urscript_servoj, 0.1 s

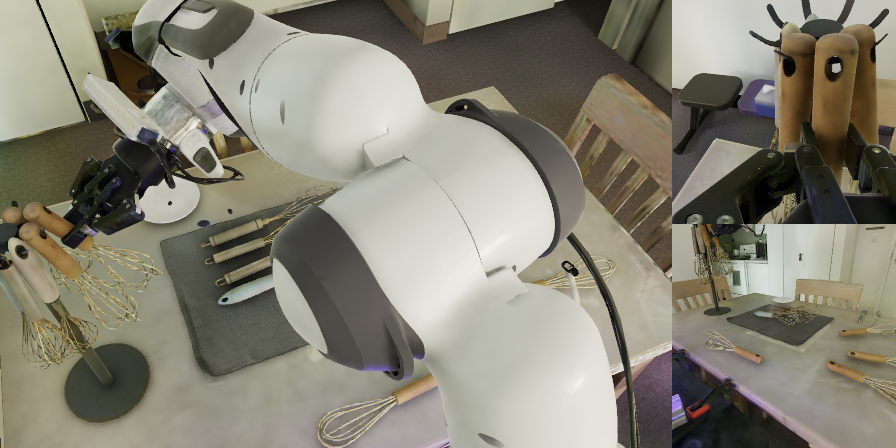R joints 23 20 -14 -101 69 92 60, 540 344 363, -31 86 -40, 95 30 -8, 23. Camera -28 204 958, 59 -24 -77, -37 -93 0
servoj([0.4056, 0.3526, -0.2517, -1.7702, 1.2000, 1.6082, 1.0522])
rq_move(187)

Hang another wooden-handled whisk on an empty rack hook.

servoj([0.4692, 0.1332, -0.2507, -2.0656, 1.2857, 1.8743, 1.0833])
rq_move(254)
